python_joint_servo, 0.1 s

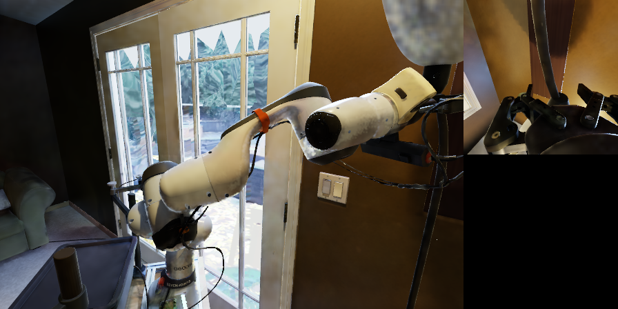R joints 70 -55 -66 -91 11 162 -58, 600 -373 807, 97 18 16, -18 98 -1, 85. Camera 30 -791 813, 21 95 -25, 98 -22 0
arm.servo_j([1.222, -0.952, -1.160, -1.583, 0.187, 2.834, -1.015])
arm.gripper.move(0.085)

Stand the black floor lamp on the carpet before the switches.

arm.servo_j([1.221, -0.961, -1.154, -1.588, 0.184, 2.834, -1.017])
